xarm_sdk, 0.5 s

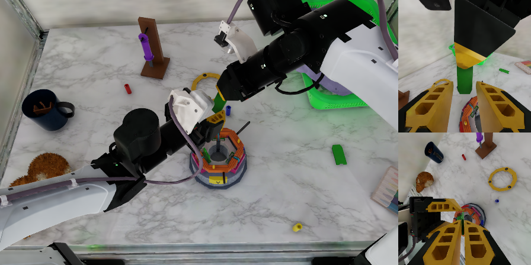R 329 -22 219, 13 59 -80, 64 -66 -39, 3. L 312 -2 189, 66 -73 -16, -75 -66 -8, 36. Camera -4 8 696, 45 4 -89, -1 -100 -5
right.set_servo_cartesian([328.6, -21.8, 219.5, -153.8, -27.6, 31.0])
right.set_gripper_position(28)
left.set_servo_cartesian([311.7, -2.0, 188.6, -154.4, -79.7, -74.1])
left.set_gripper_position(325)

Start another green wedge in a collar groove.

right.set_servo_cartesian([328.1, -21.2, 219.5, -153.6, -27.7, 31.3])
right.set_gripper_position(0)
left.set_servo_cartesian([292.8, 17.6, 188.1, -155.6, -79.1, -73.3])
left.set_gripper_position(327)
